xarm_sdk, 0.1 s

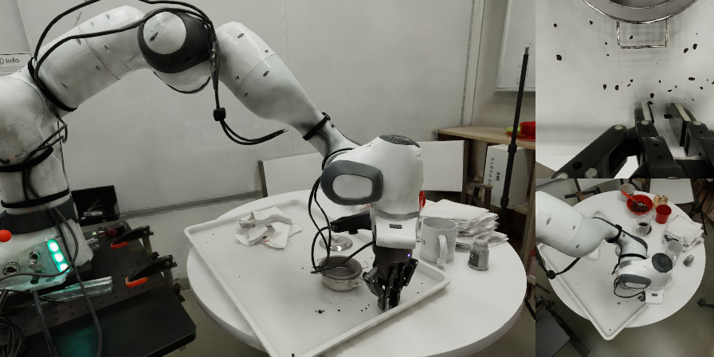R 551 -431 20, -2 1 -100, 99 -11 -2, 23. Camera 47 -792 485, 51 81 -29, 83 -56 -7
arm.set_servo_cartesian([551.3, -430.8, 19.7, -178.6, -0.3, 83.9])
arm.set_gripper_position(224)

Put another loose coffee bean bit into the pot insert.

arm.set_servo_cartesian([556.2, -433.0, 14.9, -179.9, -0.4, 84.3])
arm.set_gripper_position(220)
